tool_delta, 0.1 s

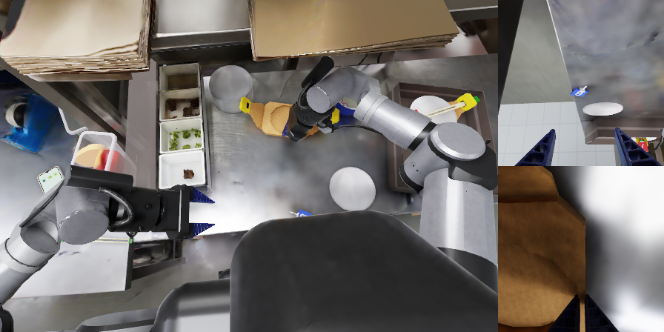R 122 759 357, -21 98 3, -15 0 -99, 6. L -97 615 70, 64 77 4, -6 0 100, 53. Camera 819, 0 95 30, 100 0 0

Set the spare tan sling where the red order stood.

R504505496500500500494 L500500500500500500501
